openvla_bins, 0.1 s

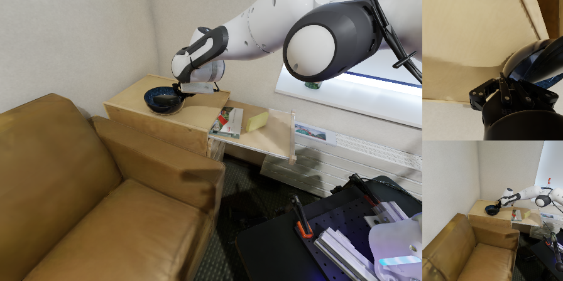R -141 -204 855, -37 47 80, -90 2 -43, 8. Camera 484, 6 -72 -69

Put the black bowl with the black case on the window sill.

129 128 129 128 128 128 1
